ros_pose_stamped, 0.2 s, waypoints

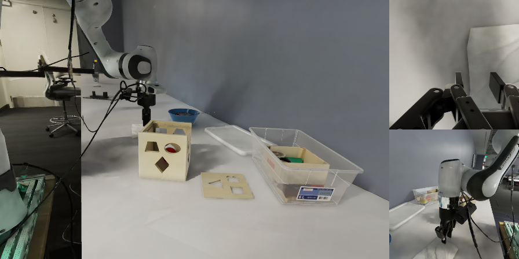R 462 273 36, -2 -1 -100, 26 97 -2, 39. Camera 238 -632 345, 43 85 -30, 90 -44 6
pose: {position: {x: 0.4619, y: 0.2729, z: 0.0365}, orientation: {x: -0.131, y: -0.991, z: 0.008, w: 0.009}}
gripper: {position: 0.0393}

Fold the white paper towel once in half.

pose: {position: {x: 0.4606, y: 0.2726, z: 0.0245}, orientation: {x: -0.132, y: -0.991, z: 0.002, w: 0.000}}
gripper: {position: 0.0397}
